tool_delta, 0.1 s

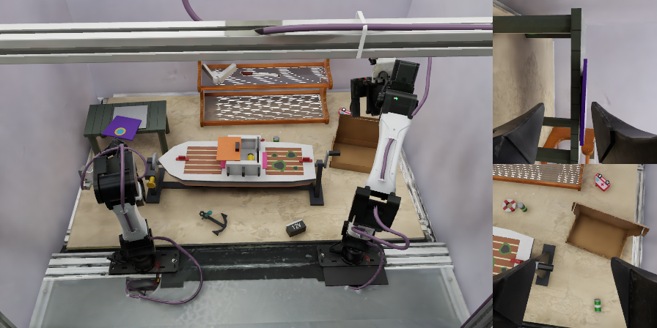R 338 809 930, -15 52 84, 98 0 18, 87. L -426 1037 975, -62 12 77, -3 -99 13, 53. Camera 1172, 0 75 66, 100 0 0

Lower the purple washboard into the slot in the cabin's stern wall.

R500500500500500500500 L493521518495500498501
